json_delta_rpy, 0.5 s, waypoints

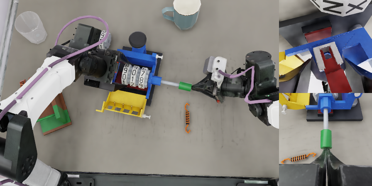R 294 -88 87, 21 92 -34, 97 -22 1, 0. L 338 123 80, 22 -34 -91, 93 -19 30, 62. Camera 14 6 891, 31 8 -95, 3 -100 -7

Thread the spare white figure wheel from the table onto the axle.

{"right": {"position": {"x": -2.2, "y": -3.8, "z": -1.0}}, "left": {"position": {"x": -3.0, "y": 0.6, "z": 13.2}, "rotation": {"roll": -0.6, "pitch": -0.1, "yaw": 0.0}, "grip": 0.85}}
